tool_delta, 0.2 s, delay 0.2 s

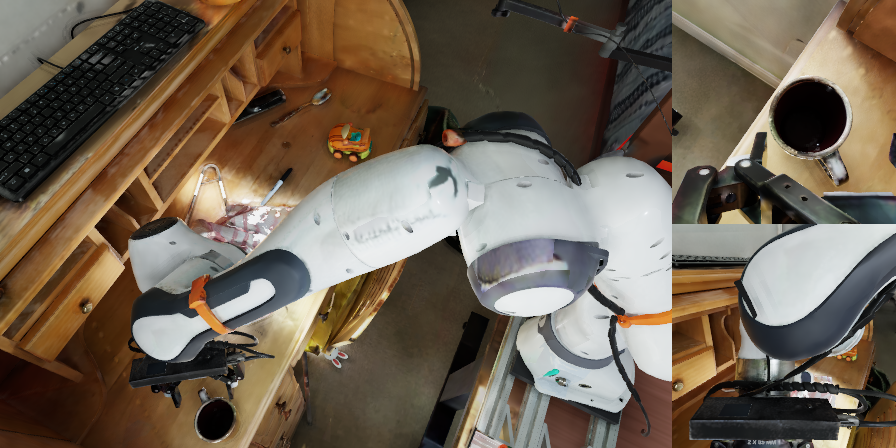R -226 819 134, 8 85 -52, -99 1 -15, 88. Camera 1113, 0 86 52, 100 0 0

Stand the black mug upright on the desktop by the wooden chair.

R498493538500500500500
